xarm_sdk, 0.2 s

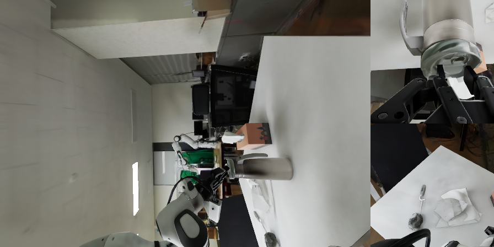R 525 -48 264, 66 -3 -75, 5 100 1, 28. Camera 95 -612 385, 82 57 8, 5 7 -100
arm.set_servo_cartesian([525.3, -48.1, 264.0, 179.5, 41.6, 176.8])
arm.set_gripper_position(285)

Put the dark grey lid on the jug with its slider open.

arm.set_servo_cartesian([524.4, -47.7, 262.6, 179.5, 41.6, 176.8])
arm.set_gripper_position(405)
